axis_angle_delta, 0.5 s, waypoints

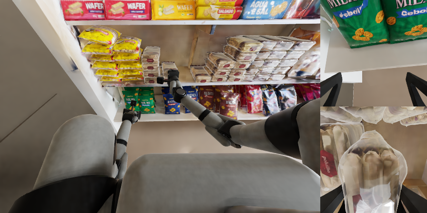R 714 -17 89, 99 12 -3, 3 0 100, 50. L 590 290 -206, 73 15 -66, -2 -97 -24, 89. Base. Camera 63 59 415, 70 0 -72, 0 -100 0

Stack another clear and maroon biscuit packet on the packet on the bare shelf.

right position: 0.1 0.9 0.2; rotation: 0.04 -0.99 -0.13 1.5; gripper: 4.4
left position: 0.0 0.0 0.0; rotation: 0.77 0.59 0.25 0.1
base: 0.0 0.0 0.1
